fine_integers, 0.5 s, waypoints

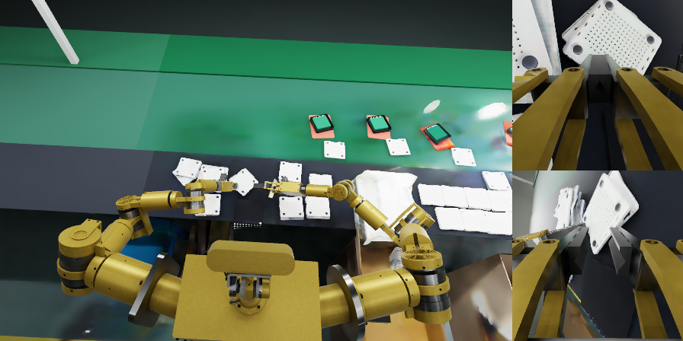R 486 -5 58, 27 82 -50, 18 -55 -81, 23. L 497 105 35, 47 -29 -83, -14 -96 26, 0. Camera -155 -5 1277, 51 1 -86, 5 -100 2
48571,-526,5843,-21200,-298,-4013,2329,49674,10499,3519,27576,-973,7158,0

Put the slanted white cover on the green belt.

48562,-540,5825,-21209,-309,-4036,2401,49629,10617,3248,27621,-908,7156,0
